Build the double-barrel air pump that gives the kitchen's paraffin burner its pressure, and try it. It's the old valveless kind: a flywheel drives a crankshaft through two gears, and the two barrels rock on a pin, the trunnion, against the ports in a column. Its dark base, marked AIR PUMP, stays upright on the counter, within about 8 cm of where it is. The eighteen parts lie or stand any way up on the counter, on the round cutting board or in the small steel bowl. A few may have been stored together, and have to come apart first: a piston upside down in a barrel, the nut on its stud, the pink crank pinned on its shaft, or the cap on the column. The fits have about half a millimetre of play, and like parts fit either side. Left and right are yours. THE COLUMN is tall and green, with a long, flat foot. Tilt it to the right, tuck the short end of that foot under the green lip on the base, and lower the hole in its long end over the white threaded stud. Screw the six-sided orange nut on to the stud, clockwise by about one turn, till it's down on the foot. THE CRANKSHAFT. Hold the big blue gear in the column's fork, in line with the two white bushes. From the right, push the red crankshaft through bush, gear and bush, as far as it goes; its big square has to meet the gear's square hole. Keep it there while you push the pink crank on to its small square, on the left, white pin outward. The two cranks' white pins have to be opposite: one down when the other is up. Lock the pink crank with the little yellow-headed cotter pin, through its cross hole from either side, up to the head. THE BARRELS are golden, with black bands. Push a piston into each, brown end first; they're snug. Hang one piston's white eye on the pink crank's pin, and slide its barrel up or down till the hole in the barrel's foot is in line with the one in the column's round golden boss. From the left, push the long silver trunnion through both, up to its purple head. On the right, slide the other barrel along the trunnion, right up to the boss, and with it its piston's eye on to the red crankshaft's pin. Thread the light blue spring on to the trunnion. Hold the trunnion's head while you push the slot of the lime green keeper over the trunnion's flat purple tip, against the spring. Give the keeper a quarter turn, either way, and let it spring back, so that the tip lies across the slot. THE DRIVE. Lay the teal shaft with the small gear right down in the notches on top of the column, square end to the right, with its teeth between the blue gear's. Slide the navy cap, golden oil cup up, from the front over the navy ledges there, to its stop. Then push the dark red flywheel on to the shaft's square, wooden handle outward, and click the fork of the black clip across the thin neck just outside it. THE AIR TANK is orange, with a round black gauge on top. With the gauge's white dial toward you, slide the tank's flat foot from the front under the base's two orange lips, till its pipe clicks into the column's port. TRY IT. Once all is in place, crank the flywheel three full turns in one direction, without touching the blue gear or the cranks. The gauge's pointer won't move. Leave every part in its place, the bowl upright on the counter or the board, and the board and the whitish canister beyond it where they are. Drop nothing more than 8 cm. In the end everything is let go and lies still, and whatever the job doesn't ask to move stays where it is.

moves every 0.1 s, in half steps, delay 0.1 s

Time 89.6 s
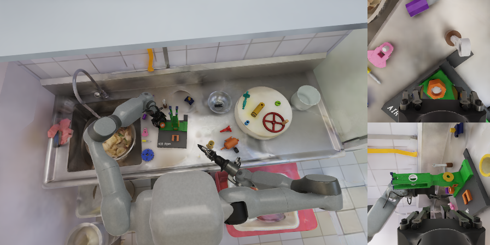C571 R523776310423517561513598489024e637691245 L464815354520597486560499580059e411692301

L505500491498430498500
L509498491498432498500
L507498491498432500500
L507498491498430500500
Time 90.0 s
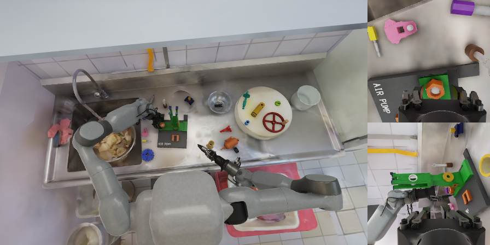C571 R523776310423517561513598489024e637691245 L464815354525597500504499600059e399693295

L507498491498432498500
L505500489500432498500
L507500489500430498500
L512500487498432498500
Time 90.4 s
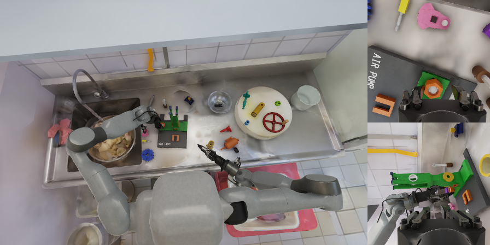C571 R523776310423517561513598489024e637691245 L463815355521597514452498588059e391697290

L511500489498436498500e489528491
L511500493500438498500e500516500
L505500495500452500500
L507500493498462500500
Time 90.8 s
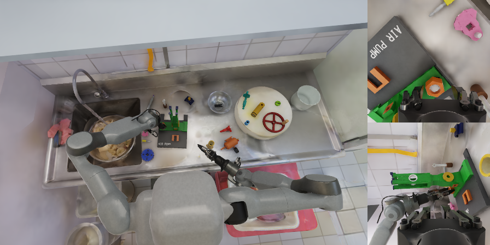C571 R523776310423517561513598489024e637691245 L464815354514597521419499558059e389702288

L504498496500472500500e513486512
L506498497500480498500e516470516
L498500498500490500500
hold
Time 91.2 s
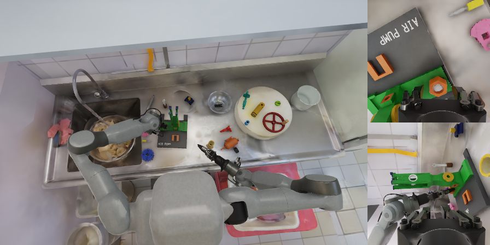C571 R523776310423517561513598489024e637691245 L464815354511597523410500544059e391702289

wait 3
L502498498
L500496496500502500500
L500496498500502500460e505478505
L498498498500502500460e505478505
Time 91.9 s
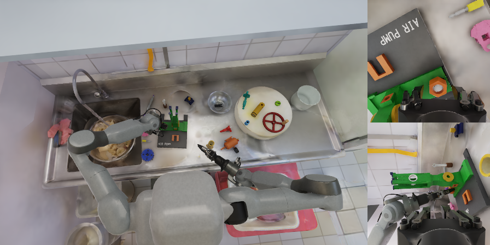C571 R523776310423517561513598489024e637691245 L465814353511597523411500545050e391700290

L498500500500500500460
L500502498500500500468
L500500500500500500468
L500500500500500500468
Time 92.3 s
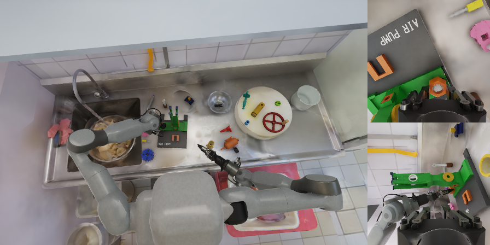C571 R523776310423517561513598489024e637691245 L464814353511597523411500545034e391698290

L500500500500510500490
L500502500500518500490
L500502498498526500490e511464505
L500502498498534500490e517452510
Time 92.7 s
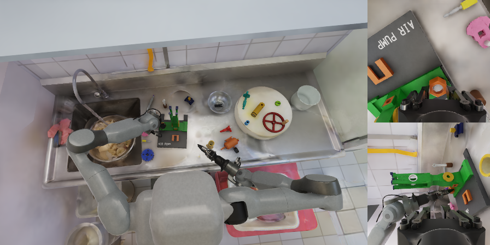C571 R523776310423517561513598489024e637691245 L465814353514597521417500556034e392696290

L498502500500538500490
L498502500500538500490
L500500500498538500490e527460513
L500500500498538500490e534454516
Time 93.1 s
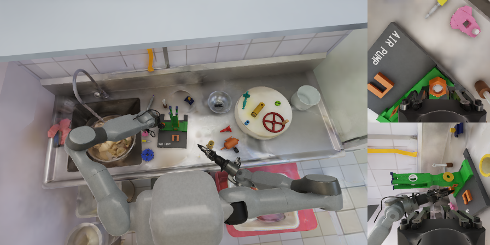C571 R523776310423517561513598489024e637691245 L465814353520597516436500577034e395689292

L498500500500538500490
L498502500500536500490
L500502500500536500490
L500500500500538500490e527482513
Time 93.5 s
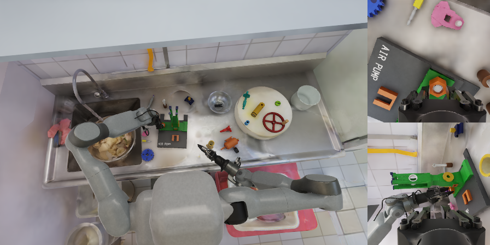C571 R523776310423517561513598489024e637691245 L465814353523597511460500592034e400684294

L500500500500538500490e529486513
L498500500500538502490
L500500500498538500490
L500502500498538500490
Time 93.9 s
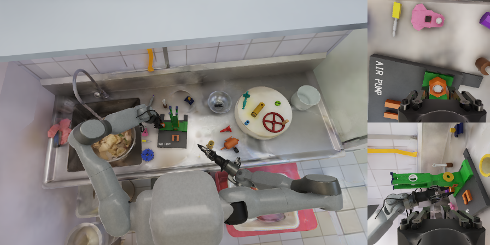C571 R523776310423517561513598489024e637691245 L465814353525597503487500599034e405681297

L500502500500538500490
L500502500500538500490
L500502500500538500490
L500502500500538500490
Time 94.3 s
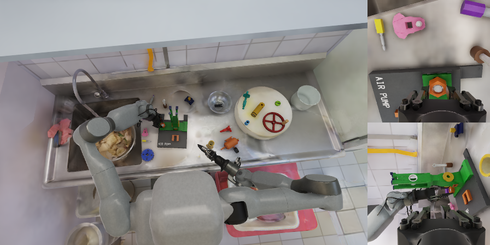C571 R523776310423517561513598489024e637691245 L465815353525597496516500599034e409682299

L500502500498538500490e509520509
L500502500498536500490e507524509
L500502500500536500490
L500500500500538500490
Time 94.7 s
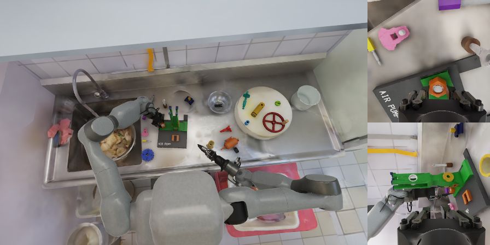C571 R523776310423517561513598489024e637691245 L464815353524597490539500592034e412684301

L500500500500538500490
L500502502500538500490
L500502500500538500490e505530507
L500502500498536500490e500534504
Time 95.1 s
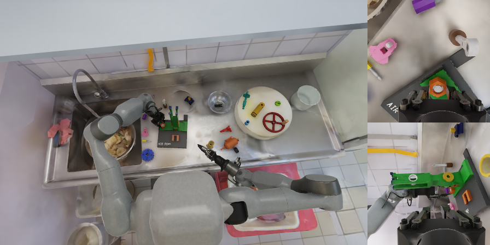C571 R523776310423517561513598489024e637691245 L464815353519597484566500575034e416687303

L502500500498532500490
L500502502500532500490
L500502500500526500490
L500500500500520500490e498522502
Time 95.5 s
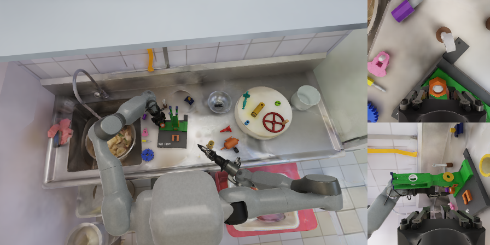C571 R523776310423517561513598489024e637691245 L464815352515597479581500559034e418691304

L500500502500512500490e492518499
hold
hold
hold
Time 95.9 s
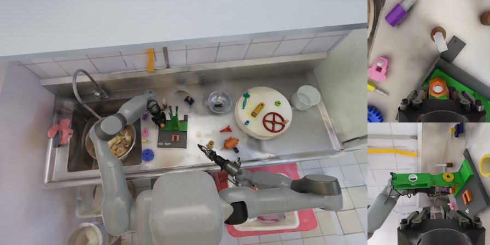C571 R523776310423517561513598489024e637691245 L464815352514597478584500554034e418693304

hold
L502500500500498500527
L500500500500498500527
L500500500500500500524
L500500500500500500508
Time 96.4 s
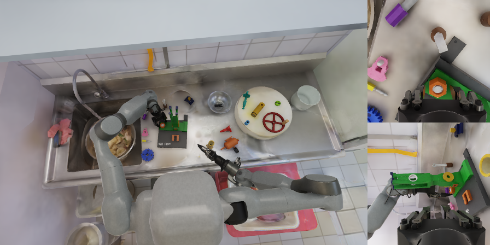C571 R523776310423517561513598489024e637691245 L464815353514597479584500555055e418693304

hold
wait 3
L502500500500492500500
L502500500500482500500
L500498498500460500500
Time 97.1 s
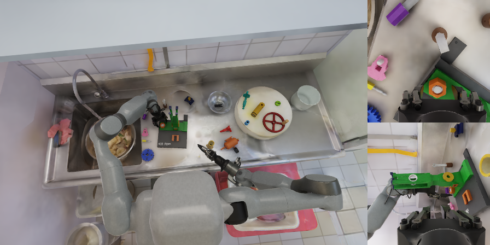C571 R523776310423517561513598489024e637691245 L464815353515597480580500560059e415693303

L500498498500444500500
L500498496500436500500e443496475
L503500494498432498500e441500473
L507498491498430496500
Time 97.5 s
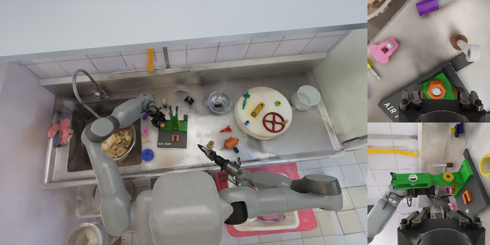C571 R523776310423517561513598489024e637691245 L464815354521597488550500587059e408692300

L505500491500434500500
L507498491500448500500
L507498491498460498500
L503498494498470498500
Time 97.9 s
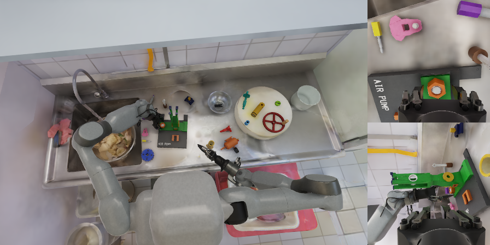C571 R523776310423517561513598489024e637691245 L464815354525597498508500600059e400692296

L502500496500478498500
L504500496500490500500
L503500494
L502498496
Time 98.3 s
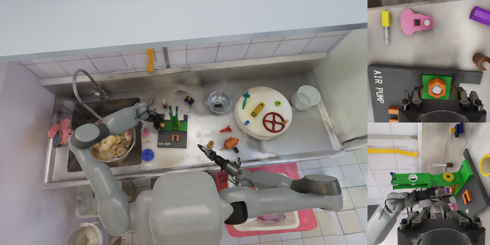C571 R523776310423517561513598489024e637691245 L464815353525597502495500600059e397692294

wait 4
L500500500
L502502500
L502502500500500498460
L500502500500500498460
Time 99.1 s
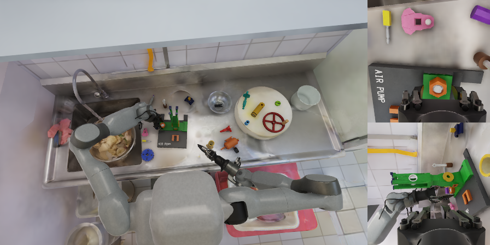C571 R523776310423517561513598489024e637691245 L465815353525597501495500600054e397692294

L498500500500500500460
L500500500500500500468
L500500500500500500468
L500500500500500500468
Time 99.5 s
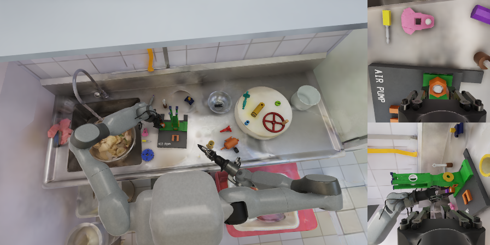C571 R523776310423517561513598489024e637691245 L465815353526597501495500600034e397692294

L500500500500510500490
L500500500500520500490
L500500500500530500490
L500500500500536500490
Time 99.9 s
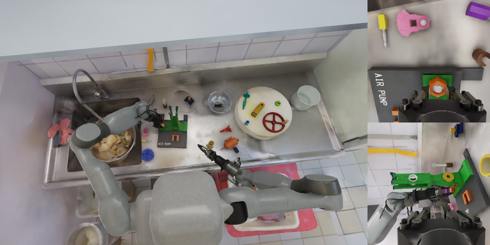C571 R523776310423517561513598489024e637691245 L465815353526597499505500600034e398692295

L500500500500536500490
L500500500500536500490
L500500500500530500490
L500500500500524502490
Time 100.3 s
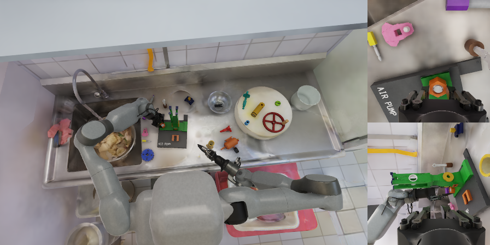C571 R523776310423517561513598489024e637691245 L465815353525597492532500595034e403692297

L500500500500514502490
hold
hold
hold
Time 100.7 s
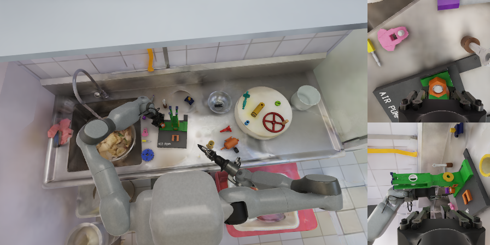C571 R523776310423517561513598489024e637691245 L464815353523597490537500593034e405692298

L500500500500510500490
L500500500500520500490
L500500500500530500490
L500500500500538500490
L502500500498538500490
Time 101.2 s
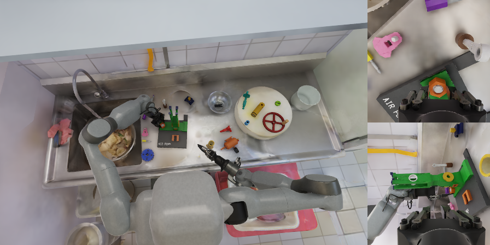C571 R523776310423517561513598489024e637691245 L464815353521597486555500583037e408692300

L502500500498534500490
L504500498500528500490
L504500496500524498490
L506502497498514498490
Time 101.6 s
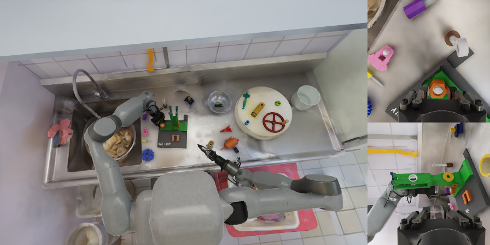C571 R523776310423517561513598489024e637691245 L464815353517597482572500570038e412693302

L504502496
L504500496
L504500496
L504502496
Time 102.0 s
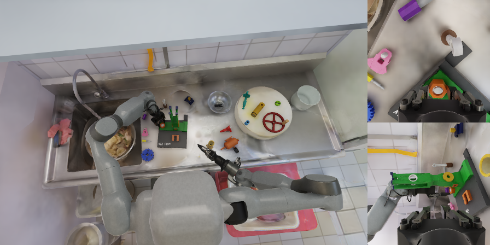C571 R523776310423517561513598489024e638691245 L464815353517597481573500568037e413694302

L504502496
L504500496
L504500496
L504500496
L504500496
L504500496
L504500496
L504500496
R488496499504496502536 L504500496500500500520
R476492497507490505536 L504500496500500500520
R448486498517478508528 L504500496500500500518
R426484499527470511510 L491500507502500502505
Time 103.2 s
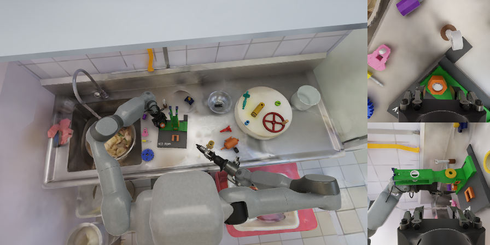C571 R518775308417512555512599496058e637698245 L465815352518596480573500568055e413694303

R409498501534460506500 L491498507
R403512501536454498500 L493498507
R406524509537454490500 L495500505
R406532509536454486500 L496500502
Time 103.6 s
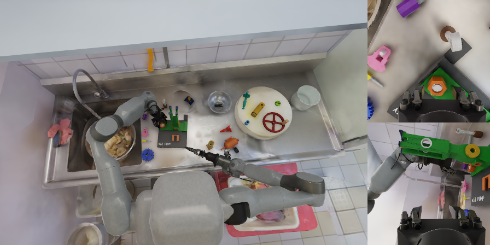C571 R500778306404505527511597522060e635717249 L465815353517597481573500568056e413694303

R408536509537454480500
R410536510537454478500
R412534508537454476500 L498492502
R412534508539456474500e438556595 L496482504
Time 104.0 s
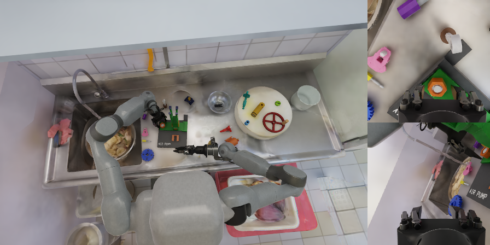C571 R484789304402520496515586549060e627734260 L464815353517597481573501568056e413693302

R415532504542456473500e433536607 L495464507
R420534499544454469500 L495454509
R423530503546452469500 L499458508
R423528503548452469500 L499470506
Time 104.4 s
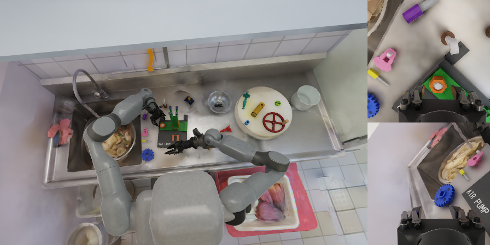C571 R471799304415547476513563576060e613739280 L462807354517597481573501568056e412690302

R425524505552454472500e402464627 L502486500e489502495
R425520503554452472500e394438628 L502494500e488506497
R431522504556450472500 L504500498
R427518503557452475500 L504500498
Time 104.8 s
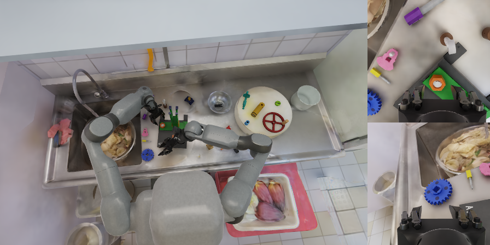C571 R458806306436572474495530595060e594732301 L462805355517597481573501568056e411690301

R430516492551454480500e372404592
R435512488546456483500
R453510490531470490500
R465506486519480494500e432446528
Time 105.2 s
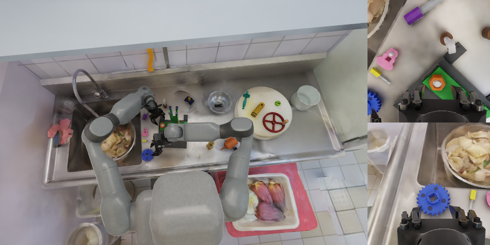C571 R446809304451585483470503596060e574719315 L462805355517597481573501568056e411690301

R485506494508490497500e462458516
R496500500504496498500
R502500502
R502502498
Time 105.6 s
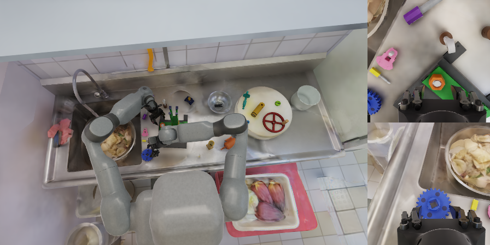C571 R444809304453587484467499594060e568714318 L463805355517597481573501568056e411690301

hold
hold
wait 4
R496510498
R493520495
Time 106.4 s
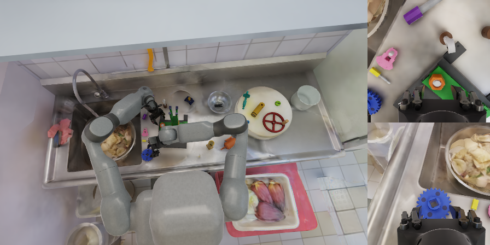C571 R444810303452586484467499594060e567714318 L463805355517597481573501568056e411690301

R487534494e467488508
R481542494e455482509
R486536498
R486528500
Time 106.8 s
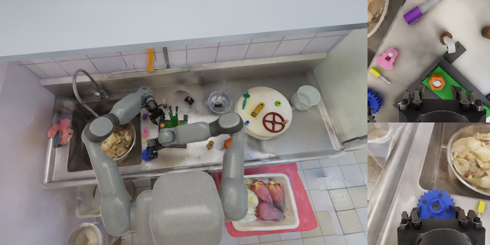C571 R442816301452586483467500594060e563713319 L463805355517597481573501568056e411690301

R490514501500500500460e477490503
R498506502500500498460e485486504
R503502506502500498460
R502502504500500498468
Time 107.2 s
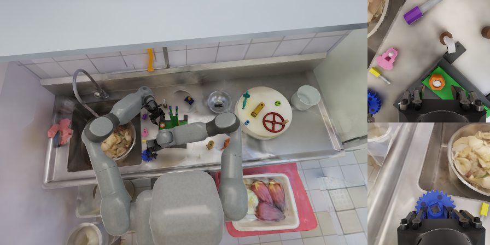C571 R440818301452586483467500594034e559712319 L463805355517597481573501568056e411690301

R502502504500500500467
R502502504500500500467
R502490504
R502480504
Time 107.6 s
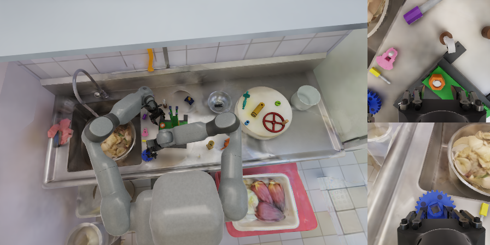C571 R440818301453586483467500594034e559711319 L463805355517597481573501568056e411690301

R500458502e495450505
R494440499e491432505
R496446504
R496458502
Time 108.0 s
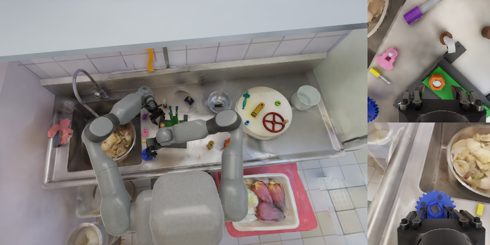C571 R441810302453587483467500594034e559704320 L463805355517597481573501568056e411690301

R496476498e494470501
R496486500e492476501
R498496500
R498496498
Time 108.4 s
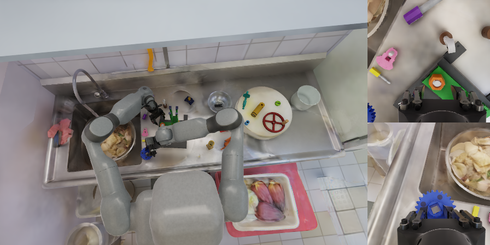C571 R441808302453587484467500594034e558699320 L463805355517597481573501568056e411690301

R496496496
R496496498
R496496498
R498496498
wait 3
